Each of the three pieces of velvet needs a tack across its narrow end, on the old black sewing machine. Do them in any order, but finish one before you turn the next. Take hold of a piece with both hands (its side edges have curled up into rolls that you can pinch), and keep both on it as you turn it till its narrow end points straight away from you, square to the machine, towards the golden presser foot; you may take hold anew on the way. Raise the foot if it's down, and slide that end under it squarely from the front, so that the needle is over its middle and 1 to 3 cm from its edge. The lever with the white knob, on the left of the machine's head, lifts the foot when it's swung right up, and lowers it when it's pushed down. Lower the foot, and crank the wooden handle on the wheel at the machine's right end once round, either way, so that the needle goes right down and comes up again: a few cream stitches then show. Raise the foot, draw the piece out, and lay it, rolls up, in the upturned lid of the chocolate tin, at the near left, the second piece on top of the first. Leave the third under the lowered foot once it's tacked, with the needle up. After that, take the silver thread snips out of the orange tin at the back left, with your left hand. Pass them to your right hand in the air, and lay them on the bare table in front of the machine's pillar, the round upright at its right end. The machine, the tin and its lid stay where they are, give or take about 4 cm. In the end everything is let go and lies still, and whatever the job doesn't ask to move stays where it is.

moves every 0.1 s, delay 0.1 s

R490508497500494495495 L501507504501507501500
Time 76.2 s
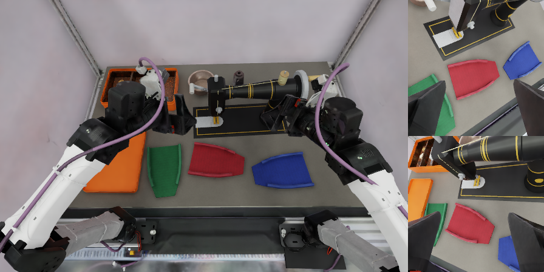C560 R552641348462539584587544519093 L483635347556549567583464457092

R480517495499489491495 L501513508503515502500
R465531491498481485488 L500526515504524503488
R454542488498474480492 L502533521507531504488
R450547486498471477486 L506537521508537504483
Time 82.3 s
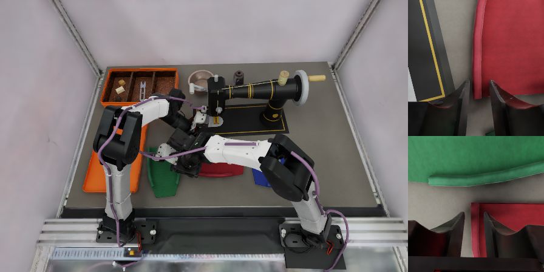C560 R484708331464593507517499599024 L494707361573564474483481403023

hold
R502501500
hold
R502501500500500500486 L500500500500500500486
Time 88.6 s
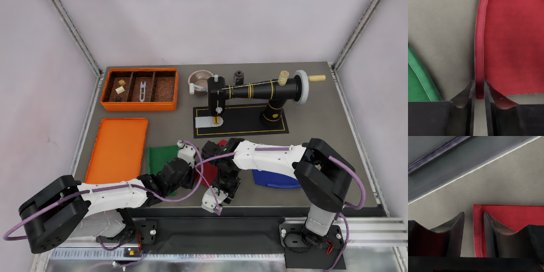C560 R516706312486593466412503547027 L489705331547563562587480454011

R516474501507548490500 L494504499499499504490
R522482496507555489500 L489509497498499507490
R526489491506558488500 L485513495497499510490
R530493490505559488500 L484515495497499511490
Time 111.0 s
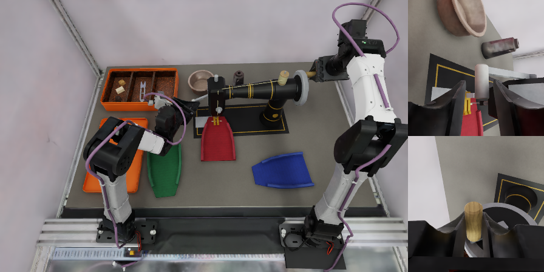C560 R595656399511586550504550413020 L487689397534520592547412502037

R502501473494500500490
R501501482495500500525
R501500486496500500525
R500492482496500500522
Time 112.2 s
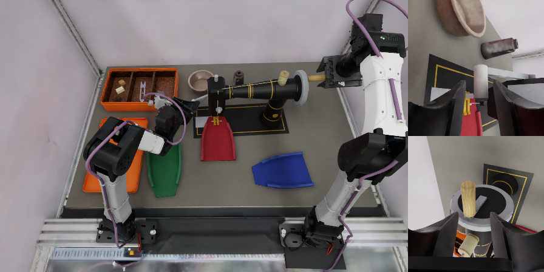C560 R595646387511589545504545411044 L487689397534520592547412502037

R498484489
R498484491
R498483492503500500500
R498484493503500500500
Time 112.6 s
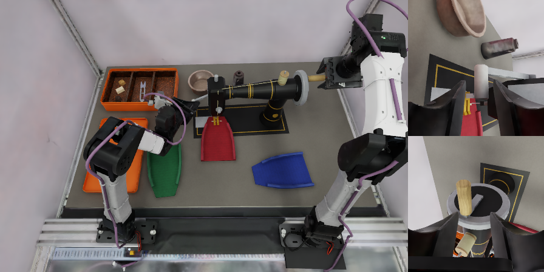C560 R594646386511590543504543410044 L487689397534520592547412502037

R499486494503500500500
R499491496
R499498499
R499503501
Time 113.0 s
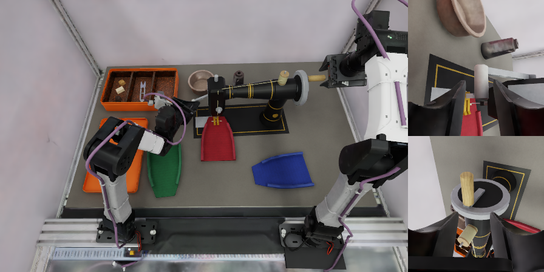C560 R594641384511588546504546411044 L487689397534520592547412502037

R499505502
R500505502
R499505502
R499505502
R500505502
R499505502
R499505502
R500505502
R500504502
R499504502
R499504502
R500502501
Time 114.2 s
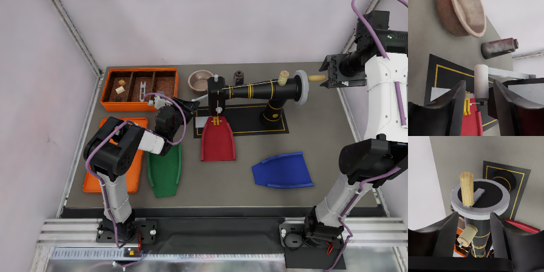C560 R594642384511588546504546411044 L487689397534520592547412502037

hold
hold
hold
R496503495498492497500 L500500500500501500469
R493506490497483494500 L500500500500501501469
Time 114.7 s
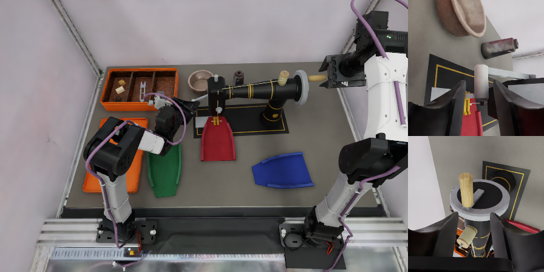C560 R594642384511588545504545411044 L487689397534520592547412502033

R488511483494469490500 L500500500500501501478
R483515476492458487500 L499501500500501501491
R480512473493450486500 L497476506505499515491
R479512469493446486500 L495450512510496529491
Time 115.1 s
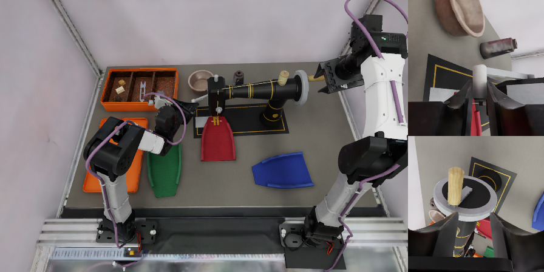C560 R592647381508591541529538412044 L487689397535519592546411501017

R479510467495443486500 L492433513512495537490
R480507466496442487500 L490417515514494540490
R480505466498442488495 L491402515517495536490
R480504469500441489495 L494390516520495534490
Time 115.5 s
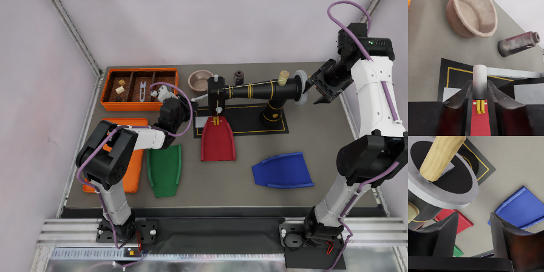C560 R586654374499594534572525435043 L486687398526534590573432505017

R480506469501441490495 L498387515521495532490
R481506472503441491500 L502385514522496531490
R481505474505441492500 L506384513522497530490
R481505478507441493500 L511383511521498528490
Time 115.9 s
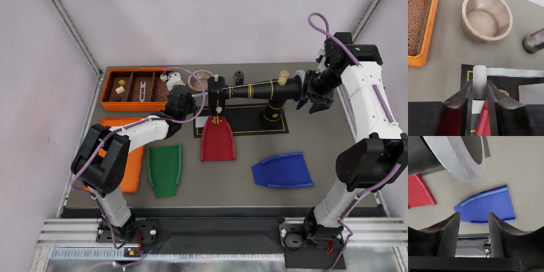C560 R581659366491596527597514480039 L484680398510545589594468506017

R481504480508441495500 L516386510521499525490
R481505482509441496500 L520392510521499521490
R480507483510441497500 L521400510521499515490
R478508482511441498500 L523406509521499510490
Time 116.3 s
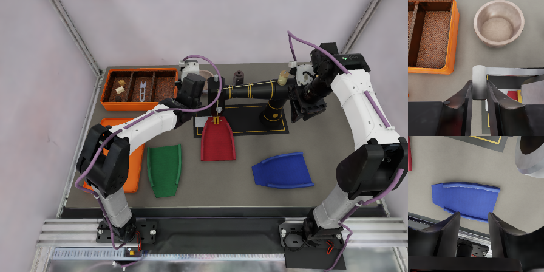C560 R576664359484596521594509533039 L484670398494547588600506504017

R475509481513441500495 L521414509521500501490
R474510482514441501495 L520419509521501494490
R472512483515441503495 L519423510522501489490
R471512485516442504500 L518424510522501488490
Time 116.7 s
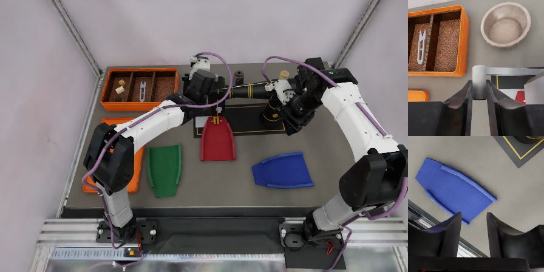C560 R570670353476596515563503577034 L485667398488545588598521503017

R470514486516442505500 L516440507517501485490
R469513487517442506500 L514455505513502483490
R468513488518442507500 L511472502508502481490
R468513489519443509500 L508488498504501479490
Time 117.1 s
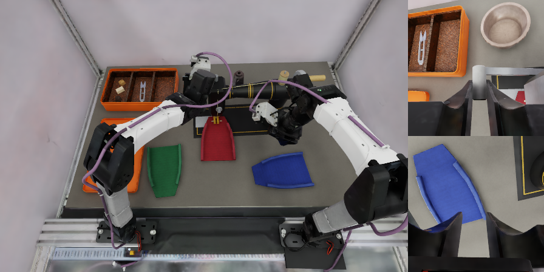C560 R563677347469595510515495599033 L485666398488545588598521503017

R467513490520443510500 L507487498504501480490
R467513490521444511500 L508486498504501481490
R468510492520449511500 L508486498504501483490
R470507493518455511500 L508486498505501485490
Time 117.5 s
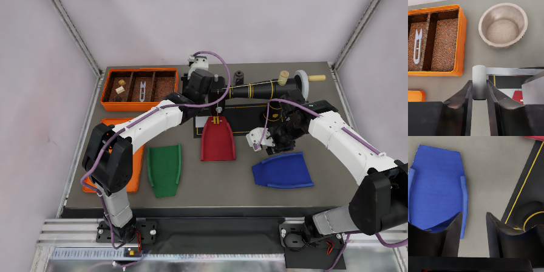C560 R556684344461592504465481592033 L485666398490546588599517503017

R477500497513469510500 L507486498505501485490
R483496499509481508500 L507486498505501486490
R488493498505489507500 L507487498504501487490
R490494496503493506500 L507487499504501491490
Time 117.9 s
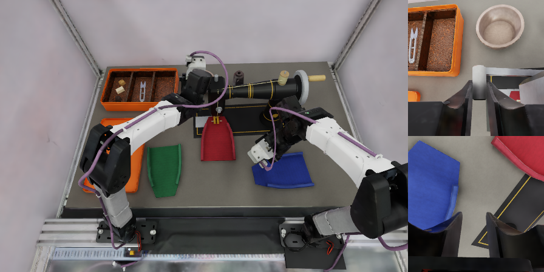C560 R552686344457590503442469576033 L485666398493546588599510503017

R492494494501495506500 L507488499503501494490
R493495493500497505500 L506488499503500495490
R494495494499498505500 L506488499503501496490
R496497495499499503500 L506488499503501496490
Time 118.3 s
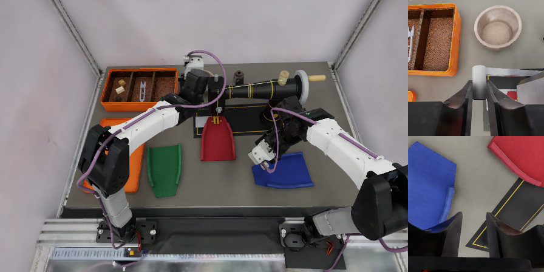C560 R550685344454589504440466572033 L485666398494546588600507503017

R498500497 L506488499503501496490
R500501498 L506488499503501496490
L506488499503501496490
L506488499503501496490
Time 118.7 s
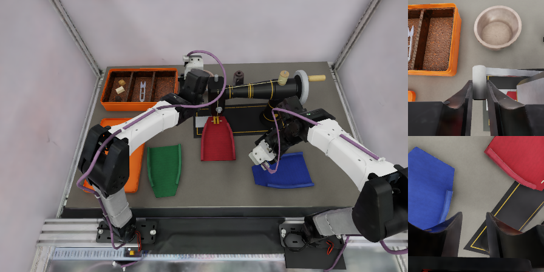C560 R549684344451587503440464572033 L485666398494546588600507503017

L507459506514500493490
L508430513526499489490
L511414514529499491490
L514398514531498493490
L516396513529497497490
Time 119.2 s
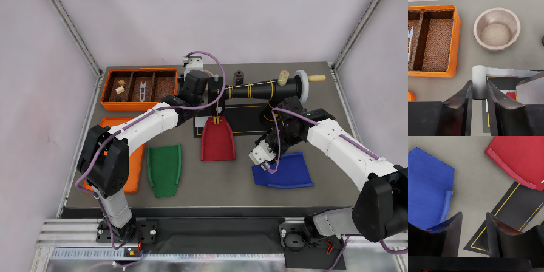C560 R549684344451587503441464572033 L485666398494544589600506503017

L517396512528497499490
L516398512527496499490
L513407512524496498490
L510413513523496496490
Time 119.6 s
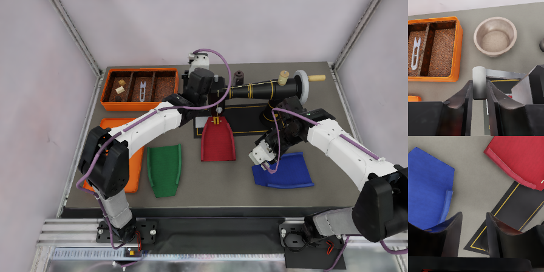C560 R549684344451587503441464572033 L488661397493540591599512502017

L510413514524496496490
L510413514525496495490
L510413514525496495490
L508437513518498493490
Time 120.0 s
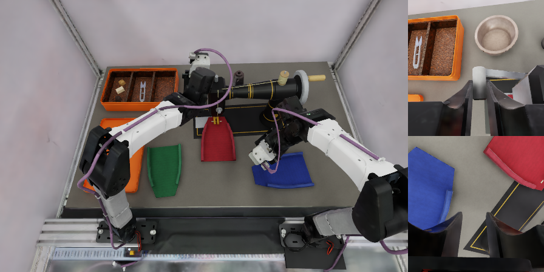C560 R549684344451587503441464572033 L488661397492541591599514502017

L506461511512500491490
L502487506504500489490
L497512501497501488490
L497511501497500488490
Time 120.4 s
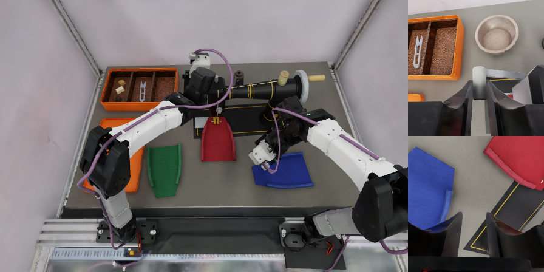C560 R549684344451587503441464572033 L488661397492541591599513503017

L497511501498501490490
L498510501497501494490
L497510501497501496490
L497511501497501497490
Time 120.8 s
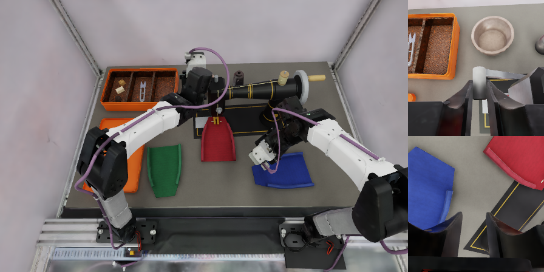C560 R549684344451587503440464572033 L488661397495542591600506503017

L497511501497501498490
L498510501497501498490
L498510501
L499510501
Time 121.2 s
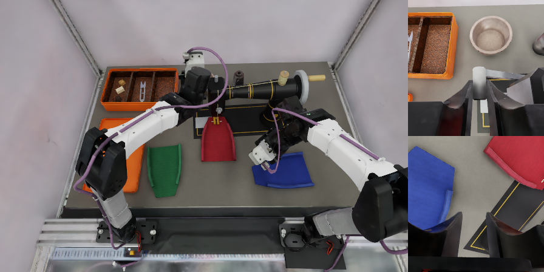C560 R549684344451587503440464572033 L488661397496542591600503503017

L500510500
L500510500
L500510500
L500509500
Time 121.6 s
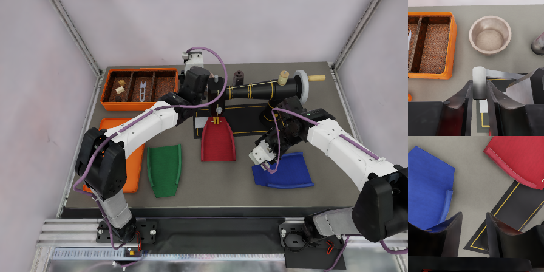C560 R549684344451587503440464572033 L488661397497542591600501503017

L500509500
L500510500498500502522
L499510500499500501522
L499510490498500501519
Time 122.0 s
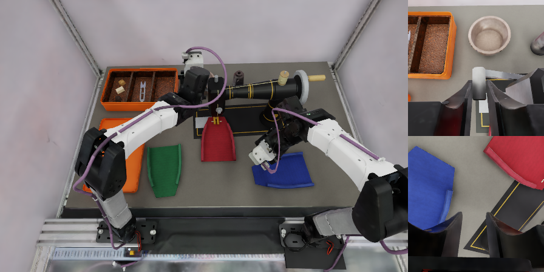C560 R549684344451587503440464572033 L489660398499542591600499501027

L491515477496497506500
L488518458494497507500
L486518444492498509500
L488530439489501509500
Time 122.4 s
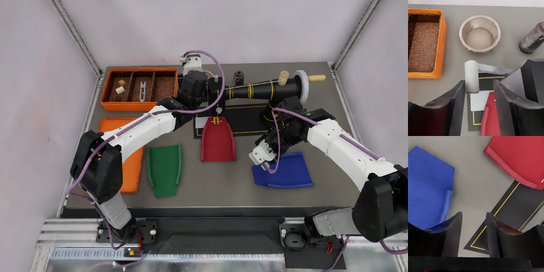C560 R549685344452587503440464572033 L490661393505541591600492498038

L488541441486502509500
L492563454484503511494
L498579465482503512494
L504588472482504513493
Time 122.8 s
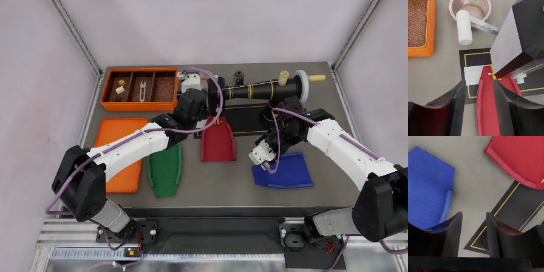C560 R549685344452587503440464572033 L492667378513546588599488492035

L506591475483504513500
L501587476483503515500
L495578477485502516500
L489554483489500515500
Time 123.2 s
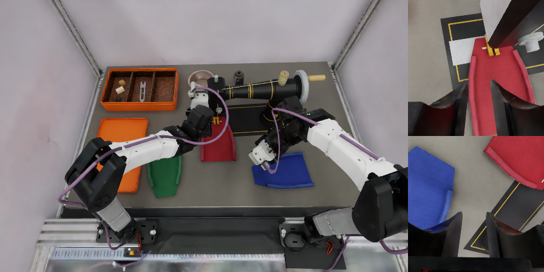C560 R549685344452587503440464572033 L498688372519558579598488486030

L485536487493499515500
L483526490495498515500
L481524490495497515500
L480525490495497515500
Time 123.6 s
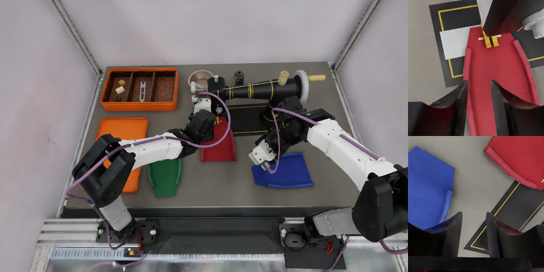C560 R549685344452587503440464572033 L499693371521560577598487484030

L480525489495497516500
L479524490495497515500
L479521491495497514500
L480514493496497512500
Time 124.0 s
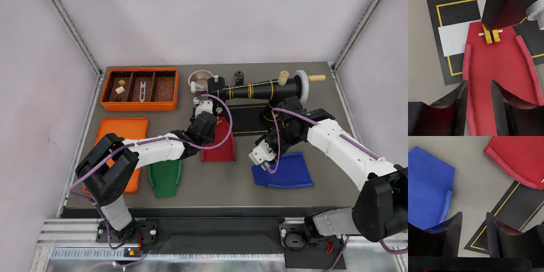C560 R549685344452587503440464572033 L499696370518562576598491484030

L484508496498497509500
L489503498499498506500
L494501499500499503500
L498500500
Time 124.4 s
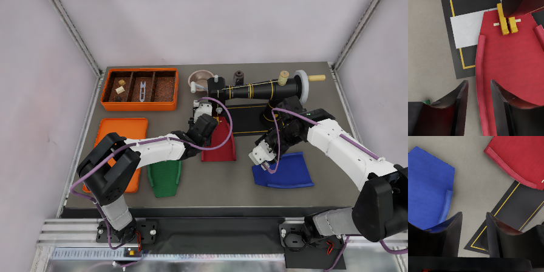C560 R549685344452587503440464572033 L495699369511565575599499487030

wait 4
L502499500
L502499501
L502499501
L502498501
L502498501
L502499501
L502498501
L502499501
L502505500
L503509500
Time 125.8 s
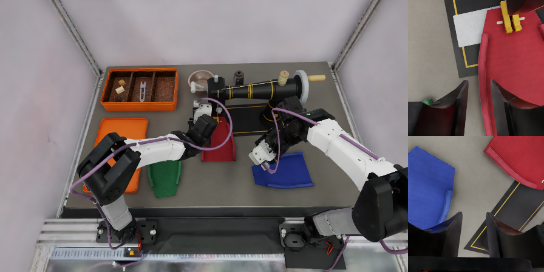C560 R549685344452587503440464572033 L494699369510565575599501487030

L502512499
L503514499
L502513499
L503512500
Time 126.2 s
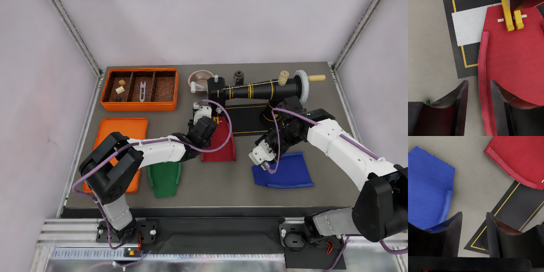C560 R549685344452587503440464572033 L494702368510565575599500487030

L503511500
L503511500
L503510500
L502508500500500500495
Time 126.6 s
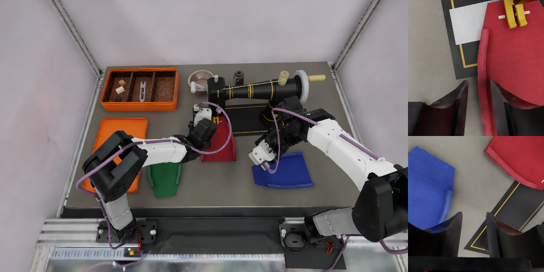C560 R549685344452587503440464572033 L494705368510565575599500487030

L503505500500500499495
L502503499
L502503499
L501503499
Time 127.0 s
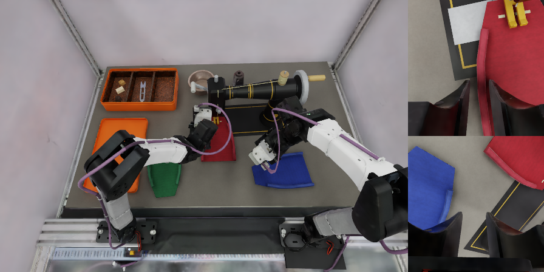C560 R549685344452587503440464572033 L494706369510565576599500487026

L502503499
L501503499499500500493
L501503499499500500493
L501502499499500500495
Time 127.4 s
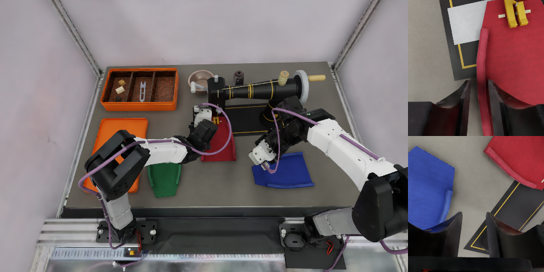C560 R549685344452587503440464572033 L494706369510565576599500487022

hold
hold
hold
L501500499500500500486
L501500499500500500486
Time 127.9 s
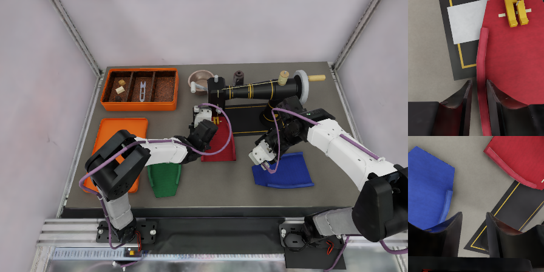C560 R549685344452587503440464572033 L494706369510565575599500487017

L500500500500500500491
hold
hold
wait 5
L499500491500499501490
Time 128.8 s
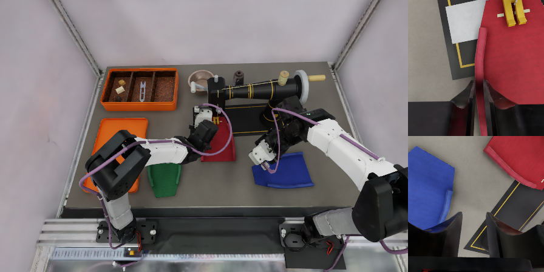C560 R549685344452587503440464572033 L495706368510565575599499487010

L498500481500498500490
L498500465499497501491
L496501450498498502491
L488488444496499504491
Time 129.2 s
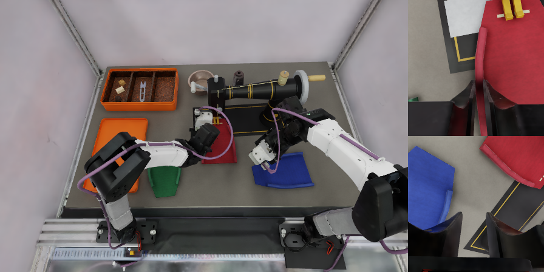C560 R549685344452587503440464572033 L496706364510564576599499487010

L478474445495500506491
L465457457496500505491
L458443469500500503491
L446452484502502501491
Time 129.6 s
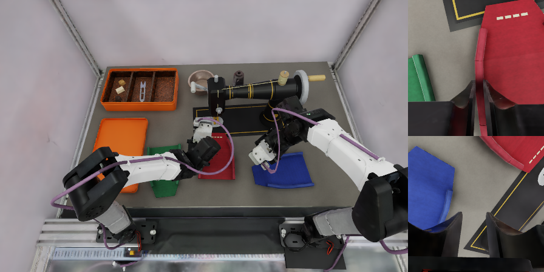C560 R549685344452587503440464572033 L492699349512568573599500483010

L437469492502504501491
L426491498500505503491
L426500499499507504491
L432500499500510503491
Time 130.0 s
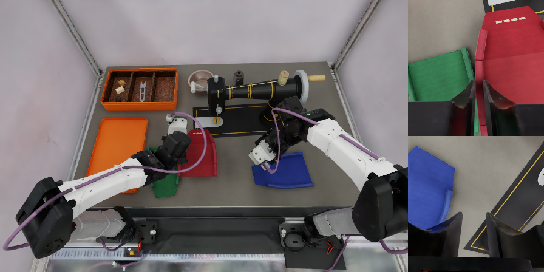C560 R549685344452587503440464572033 L473689348512565575599498486010

L436498499501512502491
L438497500502513502490
L439497500502514502490
L440497501502514502490
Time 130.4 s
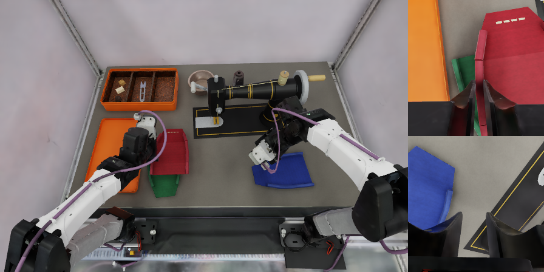C560 R549685344452587503440464572033 L448688350511565575599499487011

L441497501502514502490
L442498501503514502490
L443496503504514501490
L441492508505514501490
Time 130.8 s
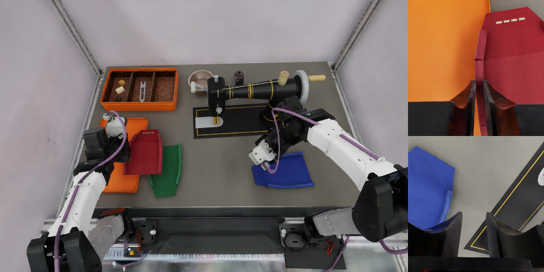C560 R549685344452587503440464572033 L423691350509568573599499489011

L438484514507513502490
L440488518510511504490
L443496518510509506490
L464513515510507505490
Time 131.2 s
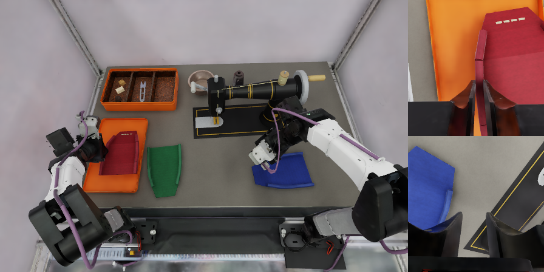C560 R549685344452587503440464572033 L401693351510569572599497489011

L476520517510506506490
L490516516510505505490
L499516509507505503490
L503510506505504501490
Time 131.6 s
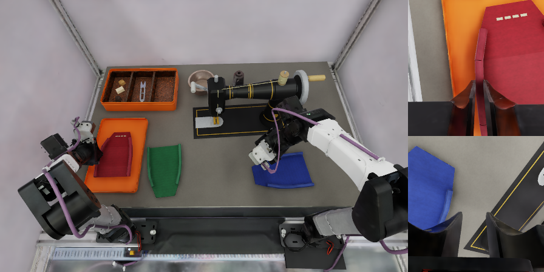C560 R549685344452587503440464572033 L394703352510568572599498488011

L504506505505504501490
L503501505505504501490
L504499504505504500490
L503496505504504500490
